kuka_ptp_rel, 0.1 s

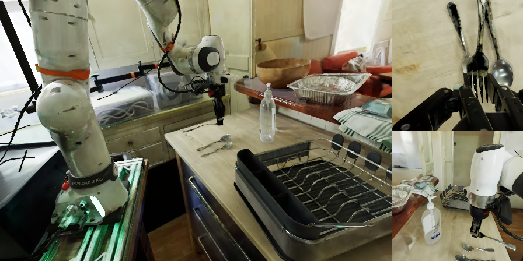R joints 21 15 14 -129 -13 140 44, 439 295 133, 0 -9 -100, -1 100 -9, 26. Camera 284 -546 509, 5 90 -43, 99 -11 -11

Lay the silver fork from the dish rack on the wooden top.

PTP_REL {A1 0.77, A2 1.83, A3 0.38, A4 1.86, A5 -0.38, A6 -0.31, A7 -0.30}
GRIP(0.0)
